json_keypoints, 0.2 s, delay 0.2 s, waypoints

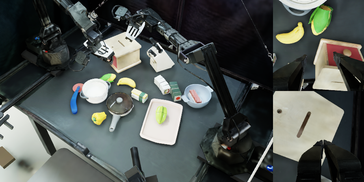R 237 163 160, 19 53 -83, 95 11 29, 0. L 45 161 134, 26 -8 -96, 12 99 -5, 44. Camera -605 -449 915, 55 37 -75, 57 -82 1
{"right": {"points": [214.1, 99.8, 258.7, 227.8, 162.4, 156.8, 246.8, 164.6, 162.6]}, "left": {"points": [13.5, 170.2, 249.0, 48.8, 192.4, 132.0, 40.9, 129.0, 135.1]}}

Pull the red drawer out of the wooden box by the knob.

{"right": {"points": [213.9, 98.7, 258.8, 227.9, 161.8, 157.2, 246.8, 164.0, 163.2]}, "left": {"points": [34.1, 204.8, 245.6, 79.1, 225.3, 131.5, 64.7, 161.6, 133.1]}}
